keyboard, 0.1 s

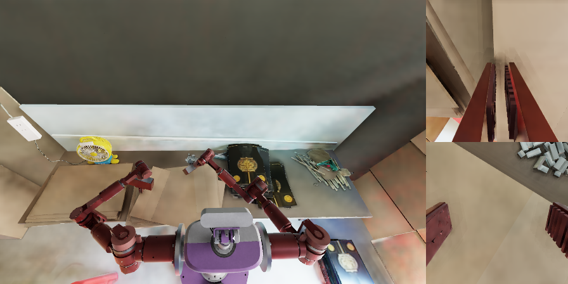R -140 1123 652, -32 88 36, 75 0 66, 70. L -474 1136 471, -23 96 -14, 96 20 -19, 6. Camera 1224, 2 78 63, 100 -3 0

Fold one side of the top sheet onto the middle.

R> f1 w1 x40 L> x6
